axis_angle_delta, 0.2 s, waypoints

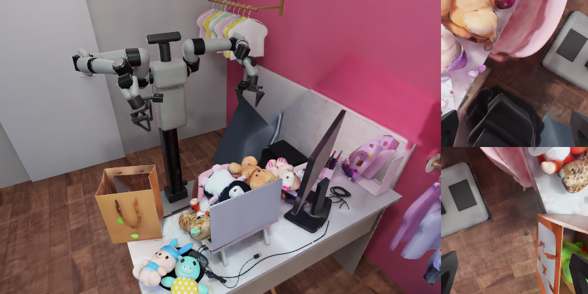R 443 -237 458, 13 31 -94, 93 -38 0, 89. L 471 249 455, 12 -23 -96, -87 -50 1, 89. Base. Camera 1453 -459 1013, -72 41 -56, 49 87 0

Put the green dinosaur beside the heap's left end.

right position: 0.0 0.0 0.0; rotation: 0.52 -0.53 -0.66 0.7
left position: 0.0 0.0 0.0; rotation: -0.77 0.63 0.14 0.6
base: 2.6 -1.6 -0.1
